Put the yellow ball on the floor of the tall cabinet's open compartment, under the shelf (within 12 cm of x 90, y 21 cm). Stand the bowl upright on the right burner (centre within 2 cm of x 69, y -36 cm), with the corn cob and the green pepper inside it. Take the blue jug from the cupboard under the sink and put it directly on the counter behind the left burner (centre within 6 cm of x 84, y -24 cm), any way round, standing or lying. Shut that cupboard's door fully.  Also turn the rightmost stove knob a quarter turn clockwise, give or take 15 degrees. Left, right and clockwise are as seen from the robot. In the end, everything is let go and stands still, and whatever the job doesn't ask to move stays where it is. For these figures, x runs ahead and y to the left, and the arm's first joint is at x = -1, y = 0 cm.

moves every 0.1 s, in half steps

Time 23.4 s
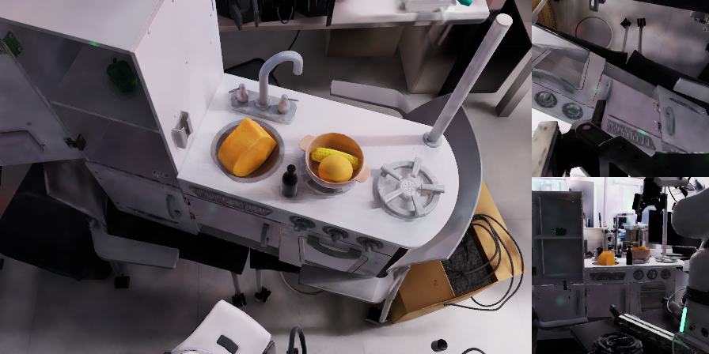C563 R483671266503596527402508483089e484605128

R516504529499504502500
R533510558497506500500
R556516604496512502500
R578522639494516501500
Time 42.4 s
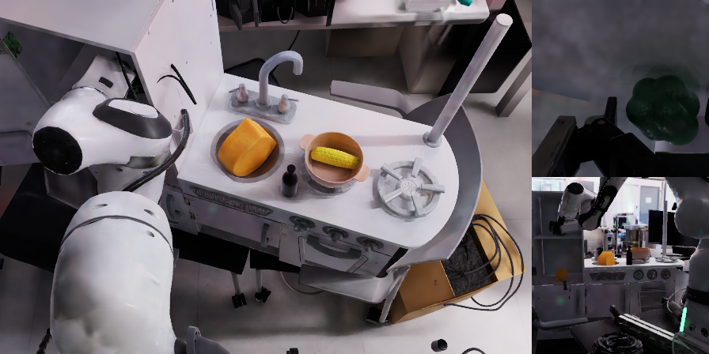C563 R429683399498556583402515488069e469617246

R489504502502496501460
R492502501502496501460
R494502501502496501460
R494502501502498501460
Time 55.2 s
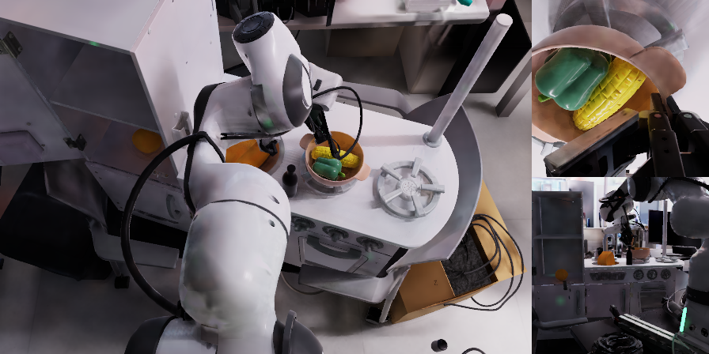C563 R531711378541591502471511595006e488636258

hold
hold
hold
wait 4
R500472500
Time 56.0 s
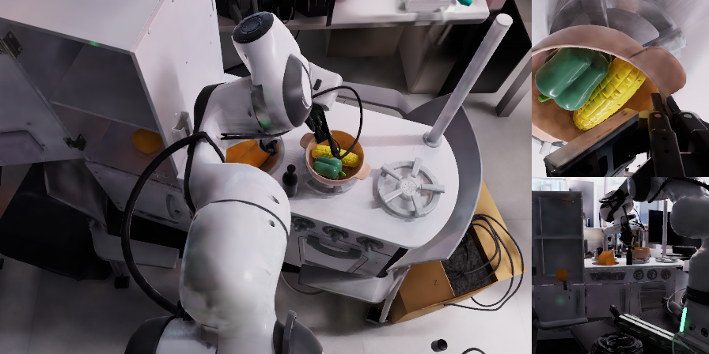C563 R531711378541591503471510595006e488636258

R501446498
R522426493
R540418482
R571436469494500501495
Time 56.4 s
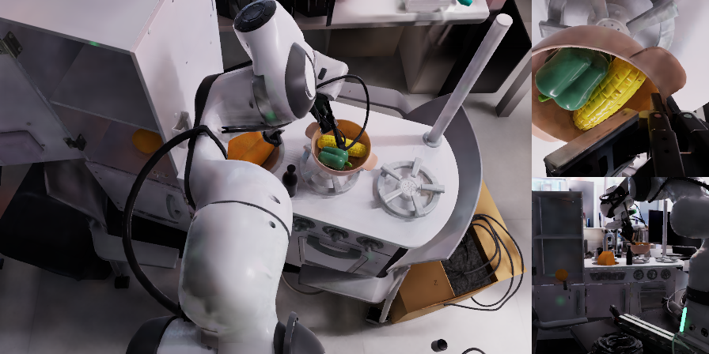C563 R533704380543590505472508596006e488635258

R594456461493498503495
R607478456492498504495
R613490455491498506495
R609496460493496507495
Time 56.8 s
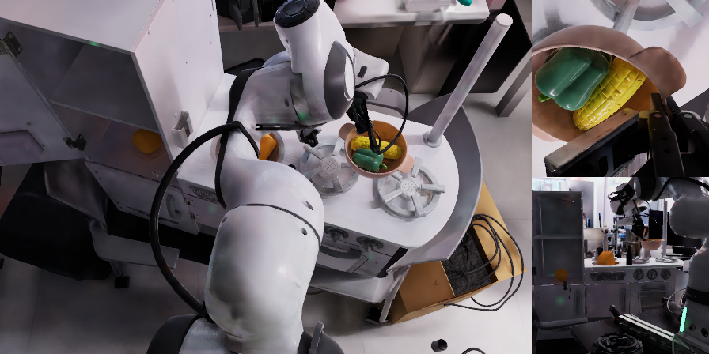C563 R552699375544590503474510596006e495634257

R605496466495494507495
R592504474498494506495
R582516477498494506495
R558536484498494506495
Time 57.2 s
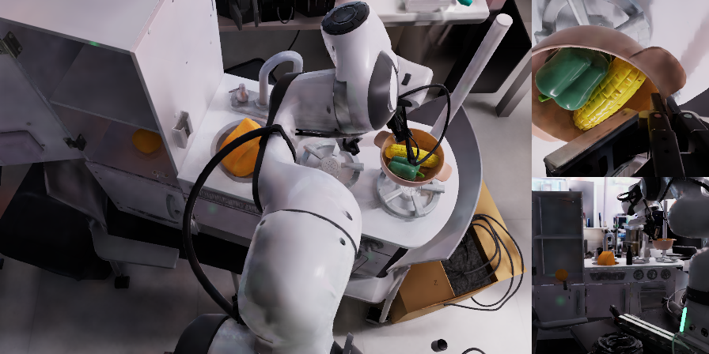C563 R568699371545589502474511596006e501635256

R536556491499494509495
R514562498499494509495
R501562498499494509495
R494548498500494507495
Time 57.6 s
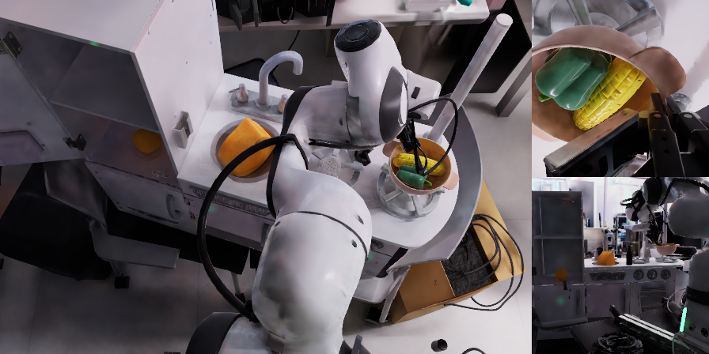C563 R572708371545589502473512596006e503638256

R491534496500496507495
R492518494500496507495
R493508493500498507495
R493504493500498507495
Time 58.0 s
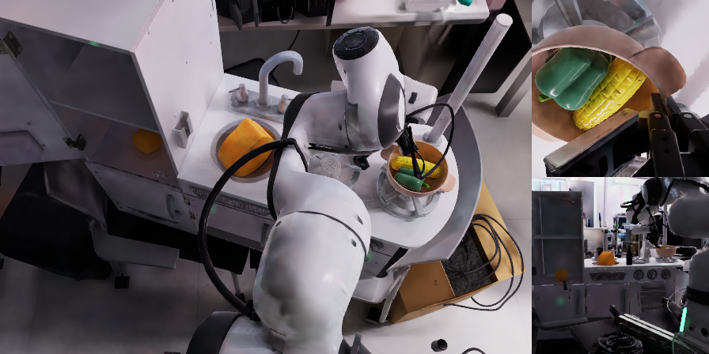C563 R572711371545589502472511595006e503638257

R493502493500498507495
R493502493500498507495
R493504493500498507495
R493504493500498507495
R493502493500498507495
R491502491
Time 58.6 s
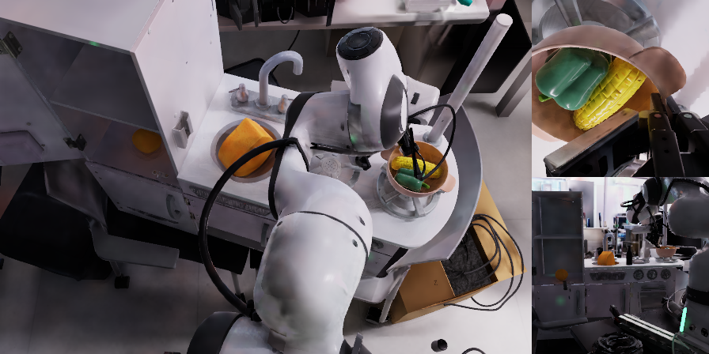C563 R572711371543590503472510595006e503638256

R493502493
R495502494
R495502497
R496502499
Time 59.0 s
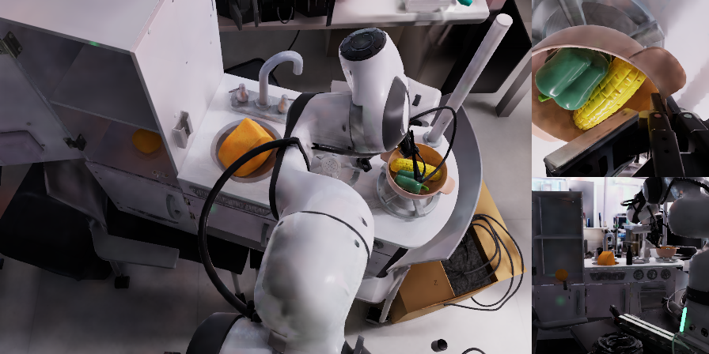C563 R571711370542591503471510595006e503637256

R496502502
hold
hold
hold
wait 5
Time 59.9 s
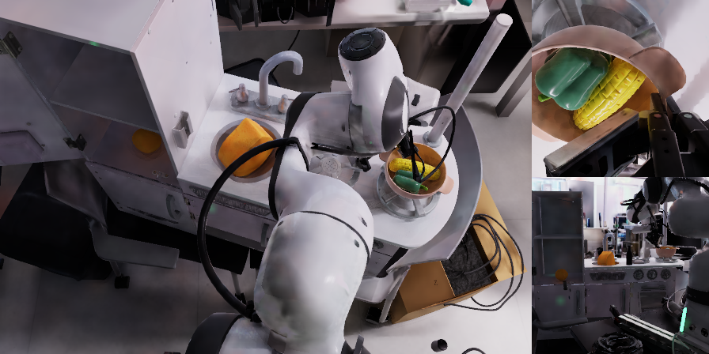C563 R570711370541591503471510595006e503636256

R500498500498500499514
R500496500498500499513
R498492499498502499513
R502488497
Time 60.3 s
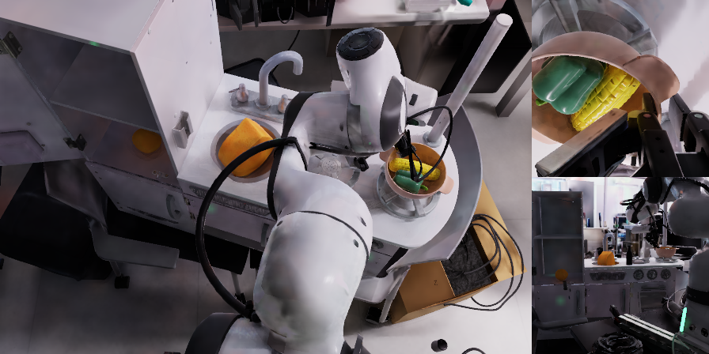C563 R569711371540591503470510595019e503636256

R492458494
R481428492
R472414460500498497500
R473422449
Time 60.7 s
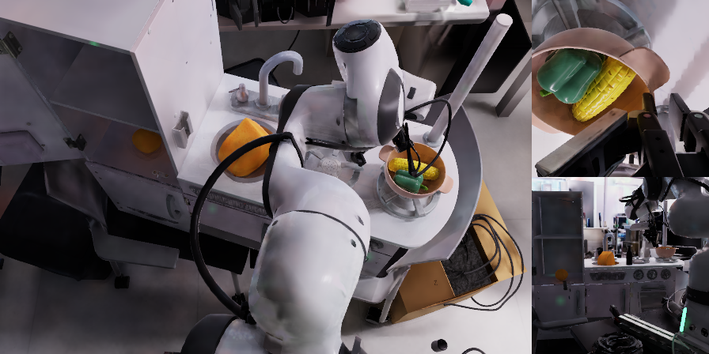C563 R567707371540591504470509595019e502634255

R466428402498492496500
R469446363501488496500
R469460326501484496500
R464490281497482498500
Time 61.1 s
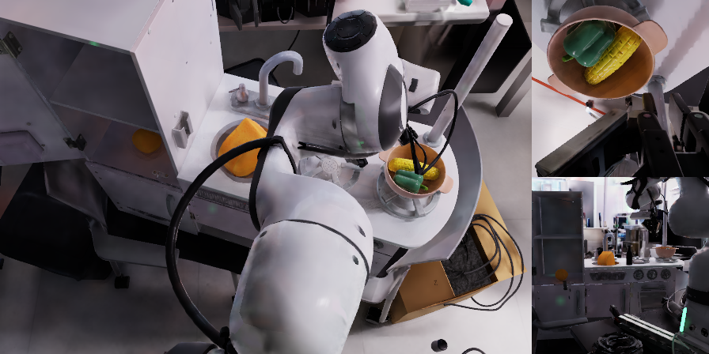C563 R563686367543589517463501593019e497614243

R457548229486484502500
R440620198477480505500
R426662183473476508500
R393698201474468509500
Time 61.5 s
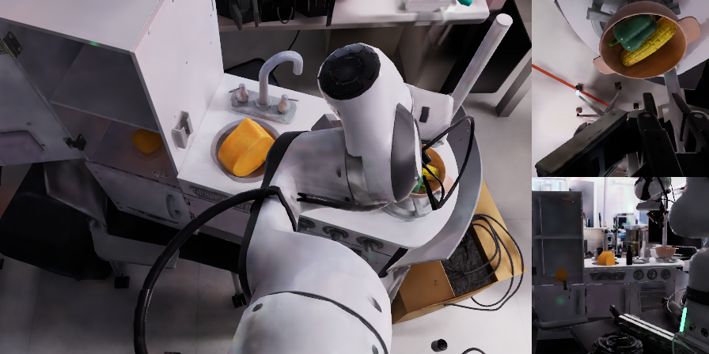C563 R561677348545586524454499589019e494596223

R364716222477462508500
R338736272479460509512
R326744323480462511512
R335714390490466510509
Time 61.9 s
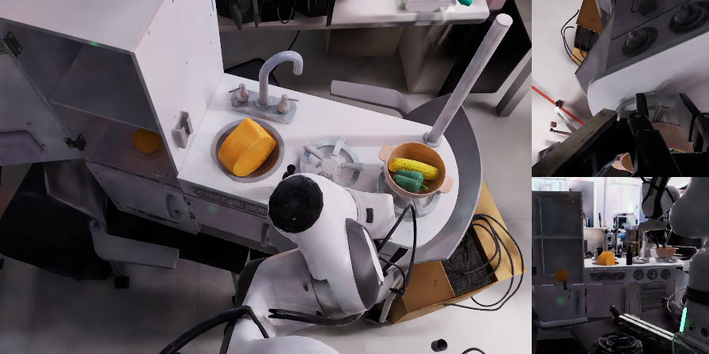C563 R542702324539588525438505578030e491589209

R365646468504468505500
R393604520509470501508
R407594542511472498508
R411600552511472498507
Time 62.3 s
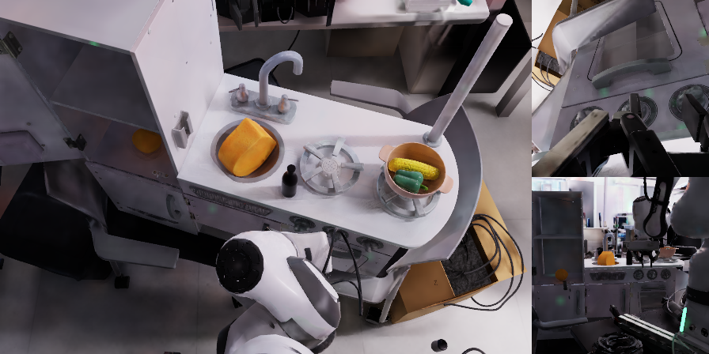C563 R515726319530589533422503563039e488592216

R412608555511472498500
R419610565510474497506
R425612574511474495506
R446614587509478494500
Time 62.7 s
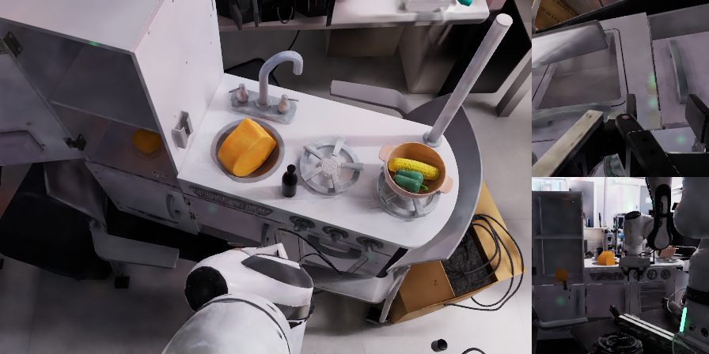C563 R497742321523589540413500550045e482600230

R463616597509480494500
R495612604508488496500
R517608608507494497500
R536596601506500499500
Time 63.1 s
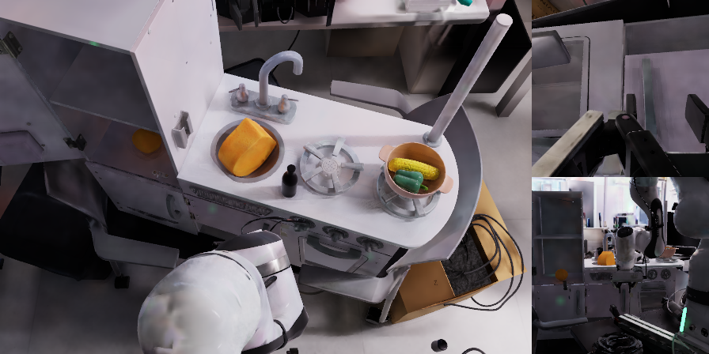C563 R491758330521588543410501543045e478613244

R548584595
R549570584506502499500
R543558574507500497500
R537544563507500497500
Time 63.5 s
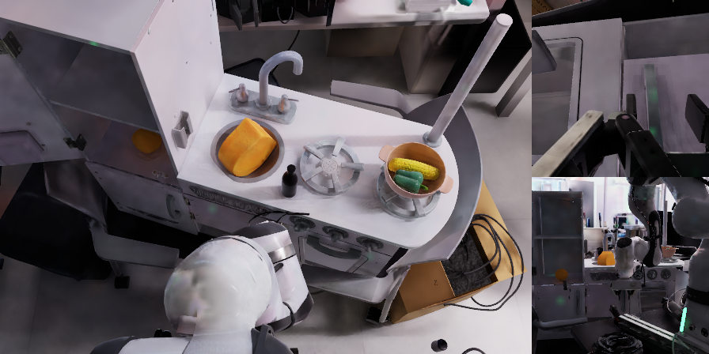C563 R494769337521588543410500543045e481623252

R532534555507500497500
R533522548507500497500
R532514542507502497500
R532506538505502496500
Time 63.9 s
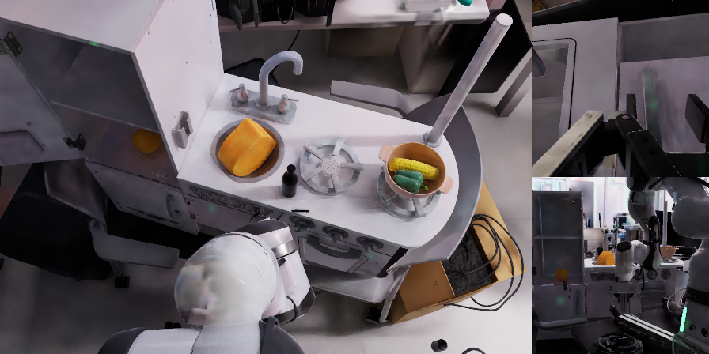C563 R494773339520588543410500543045e483627254

R530502534505502496500
R530500531505502496500
R529498528505502496500
R530498526
